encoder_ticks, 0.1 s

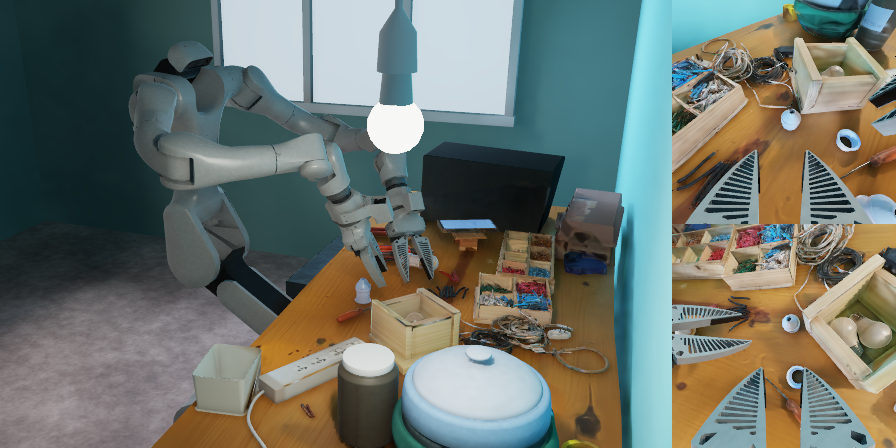R joints -12 -55 -78 -102 135 -49 -47, 560 -85 118, 31 33 -89, 27 -93 -25, 49. L joints 43 40 45 -100 -49 63 -12, 617 41 73, 41 -49 -77, -73 -68 4, 58. Camera 1074 -1590 828, -36 87 -34, 92 39 0
1910,1419,1165,885,3585,1494,1515,49,2533,2507,2555,908,1490,2766,1906,58

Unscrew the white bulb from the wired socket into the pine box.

1860,1310,1204,782,3616,1600,1558,49,2425,2481,2582,940,1234,2952,2153,58
